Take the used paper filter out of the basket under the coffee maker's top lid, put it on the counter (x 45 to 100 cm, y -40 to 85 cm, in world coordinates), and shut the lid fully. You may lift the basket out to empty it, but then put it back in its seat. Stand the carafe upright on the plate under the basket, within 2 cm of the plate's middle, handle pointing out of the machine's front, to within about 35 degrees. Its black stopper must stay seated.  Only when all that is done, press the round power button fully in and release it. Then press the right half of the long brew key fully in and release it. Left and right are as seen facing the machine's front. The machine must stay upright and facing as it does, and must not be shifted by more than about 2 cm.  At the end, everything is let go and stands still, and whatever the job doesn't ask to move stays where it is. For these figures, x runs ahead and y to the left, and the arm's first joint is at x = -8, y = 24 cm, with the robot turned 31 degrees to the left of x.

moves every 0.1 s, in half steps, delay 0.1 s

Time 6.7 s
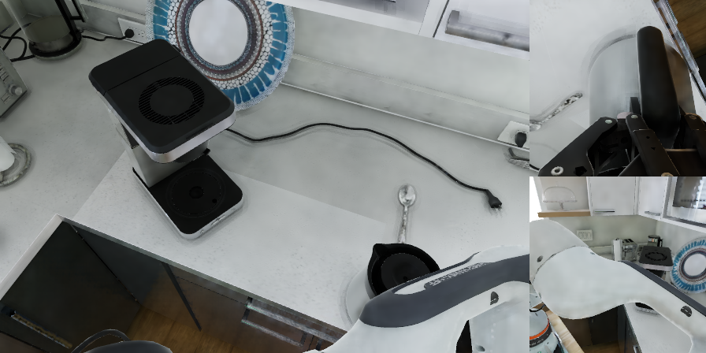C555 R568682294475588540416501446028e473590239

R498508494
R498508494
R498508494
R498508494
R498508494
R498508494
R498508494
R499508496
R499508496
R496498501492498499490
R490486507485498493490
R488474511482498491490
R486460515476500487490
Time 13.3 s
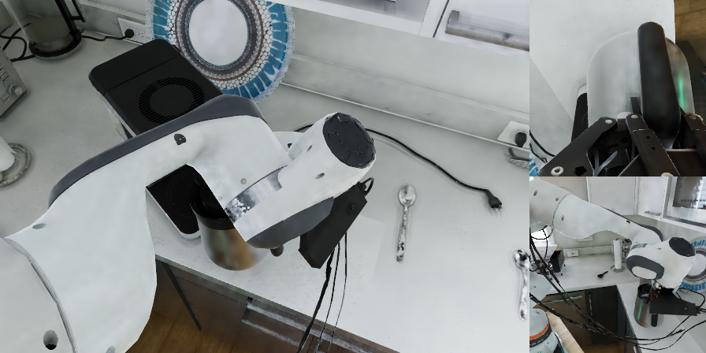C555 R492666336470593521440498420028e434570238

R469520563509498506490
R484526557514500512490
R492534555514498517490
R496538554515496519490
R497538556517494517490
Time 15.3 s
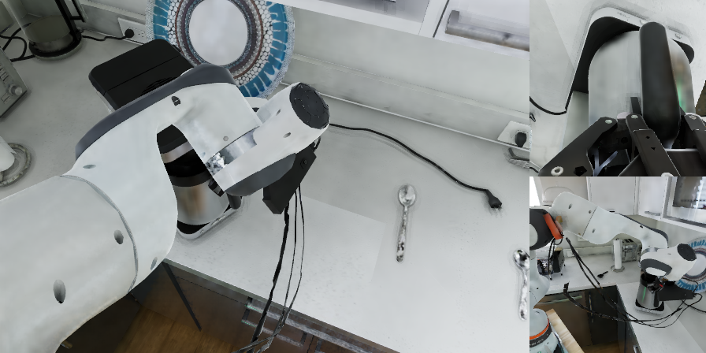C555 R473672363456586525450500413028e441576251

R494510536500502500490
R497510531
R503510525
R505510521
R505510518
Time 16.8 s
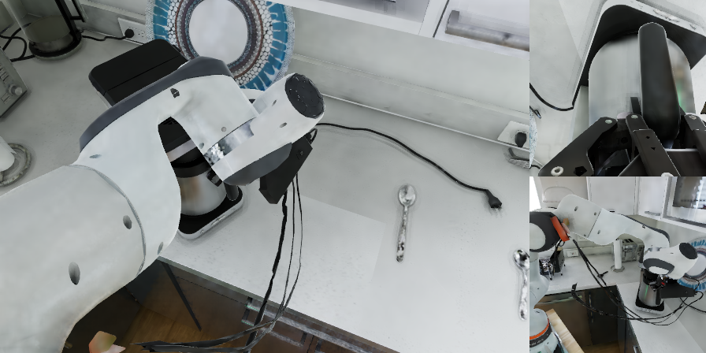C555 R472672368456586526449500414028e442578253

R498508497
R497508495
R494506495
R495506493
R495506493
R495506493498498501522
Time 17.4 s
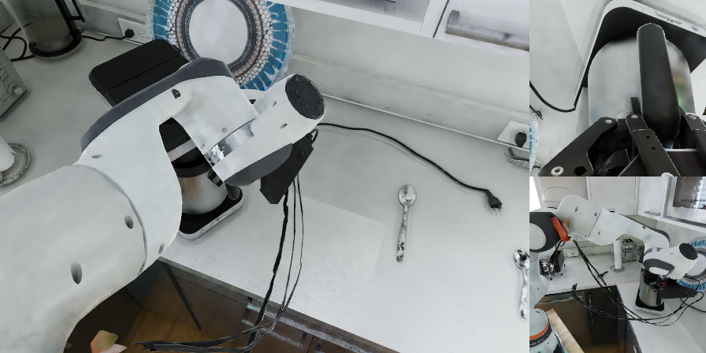C555 R473672369456586526449500414028e442578254

R495506493498498501522
R495506493498498501522
R494502495500498500515
R521484481503500500506
R546468468504502502500
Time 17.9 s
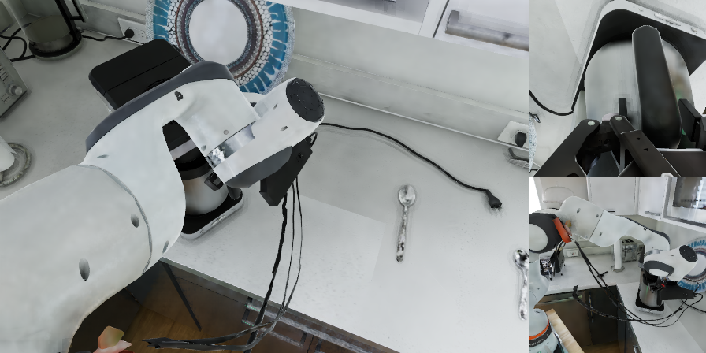C555 R472674368455586525449499414051e443578254

R548468467505502504500
R552454452510504508500
R544442440513506515500
R527444447513502515500
R510434430518508519500
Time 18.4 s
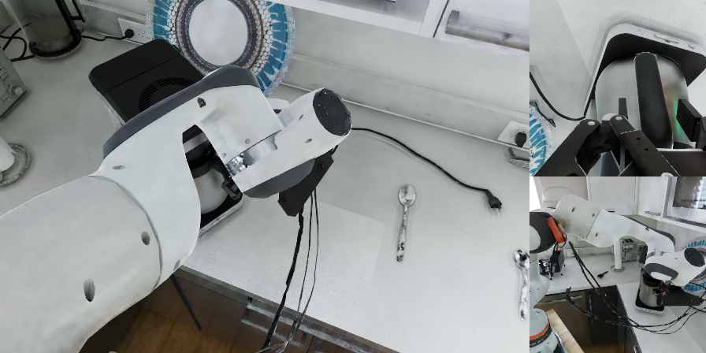C555 R482671364456585530444500417050e444577251

R492426415523512526500
R475414405529518531500
R469402400532522532500
R460390421532522532460
R451382444533522530460
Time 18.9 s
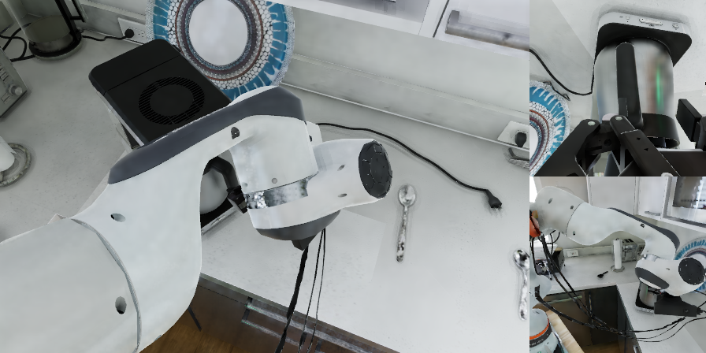C555 R485662354449574544435500424050e441573243

R442378477531520527460
R441378500530518525462
R440396512525514522471
R445412519521512520480
R443438527513508515489
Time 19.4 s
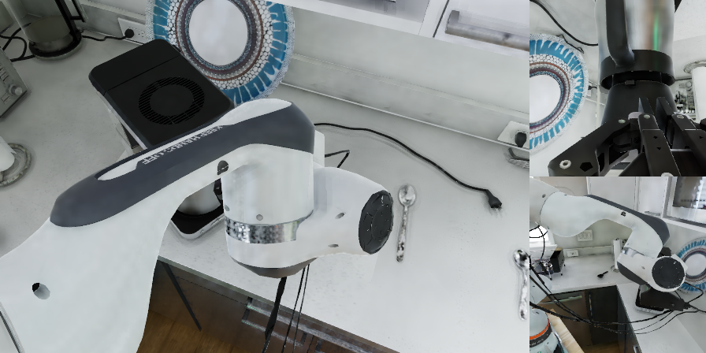C555 R480644351447557563424501435011e431568233

R442456536510504510500
R444470539506502505500
R451476539505502504500
R465476527
R479472515
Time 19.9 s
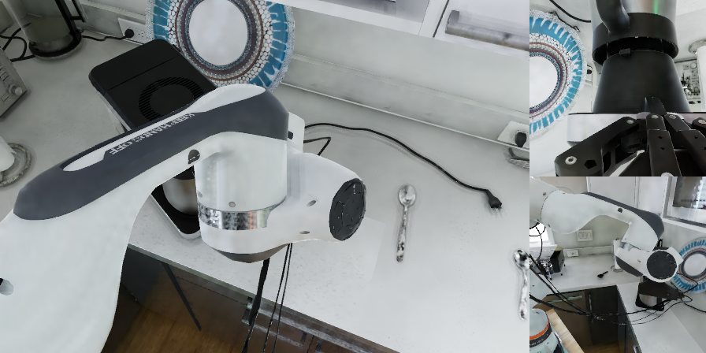C555 R471638358446552566422499437000e427568232

R480462514
R479452515
R477442516
R477432516
R474414518506498501500
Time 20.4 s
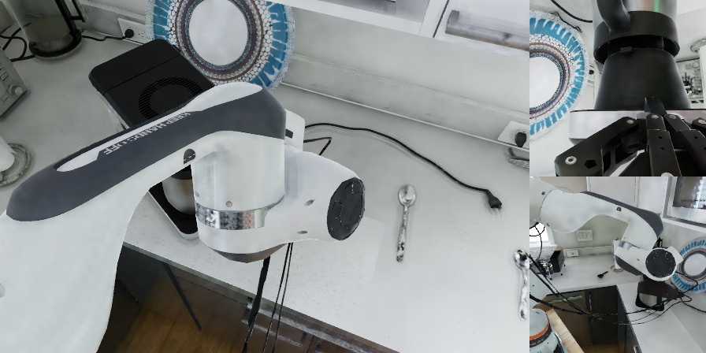C555 R472637358447552567421499438000e427568231

R472398522506498501500
R461372532506496501500
R449354538504494502500
R432342552504492502500
R428342558502492503500
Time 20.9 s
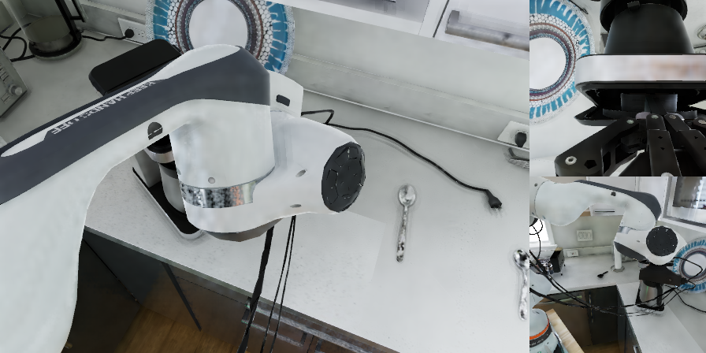C555 R470621362448551569420500440000e424567230

R426356566501494502500
R424370573498494501500
R428400575498494501500
R436426579
R447446578
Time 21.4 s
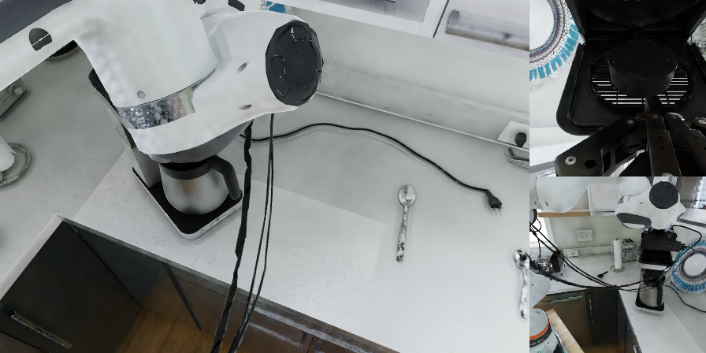C555 R457599373447550569421500439000e422567230

R450464581
R449470584
R463478565
R464482564
R465486561
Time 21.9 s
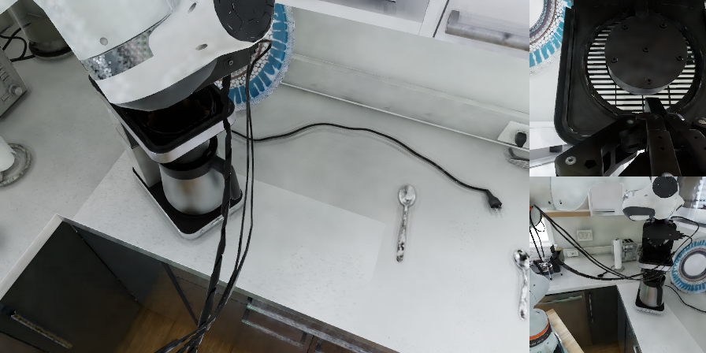C555 R445593387446550568421499438000e425568236

R475486549
R484486533
R495486518
R498484514
R500486510
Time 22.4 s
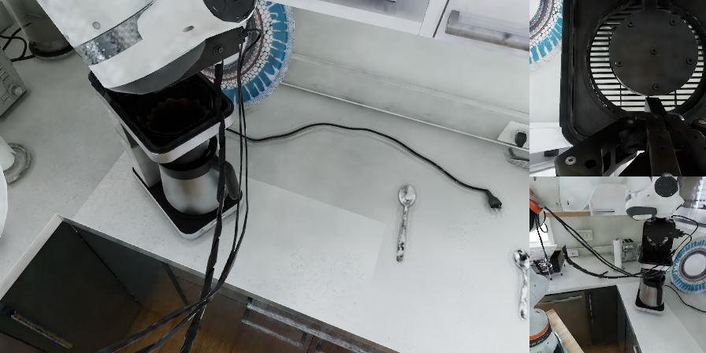C555 R442593392446550568422499438000e426569240

R502486506
R506486501
R508484497
R511484492
R511484488
R526484464
R540482443
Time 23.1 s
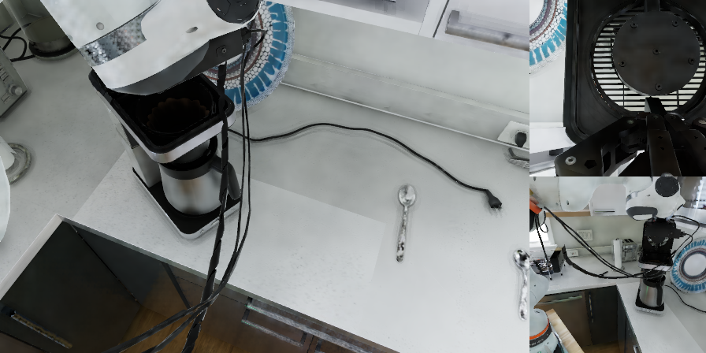C555 R444593392447550568421499439000e427569239

R546480429
R545486415502490496518
R538494408504484495518
R524514405505472489515
R515532406504460485506
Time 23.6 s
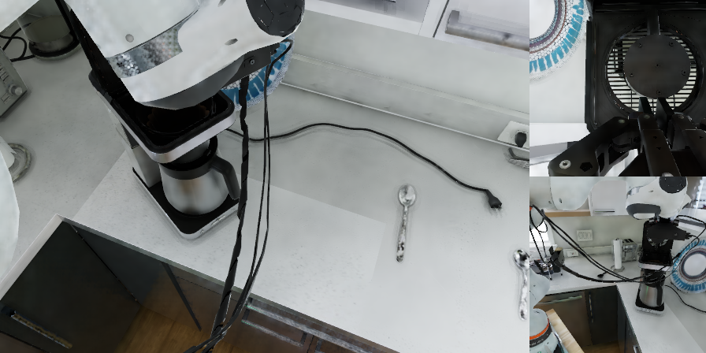C555 R454593383446552567422499438015e427569237

R505548413506452481500
R500558420504446478500
R500562427504444475500
R501564431504442475500
R504556439504444478500
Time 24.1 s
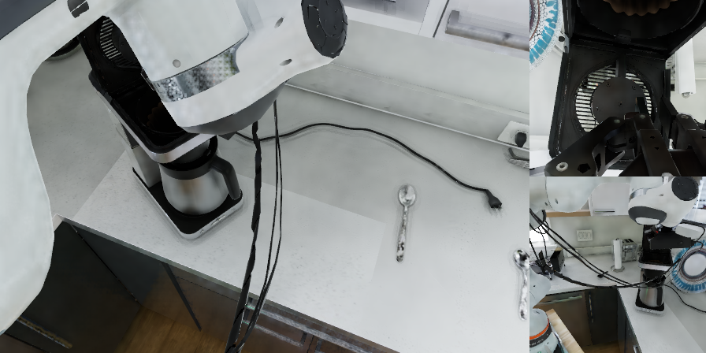C555 R456602371438557554438507422018e429569236

R507544447503448481500
R507532454506454484500
R508514465505466489500
R507508468504470492500
R507504468504474492500
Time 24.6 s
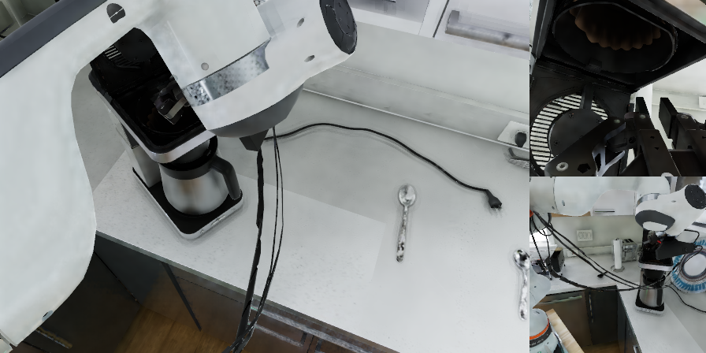C555 R456613363433564537462513409018e433570240

R507504468504474492500
R507504471504476492500
R507502471504476495500
R505502472504478495500
R505502472504478495500
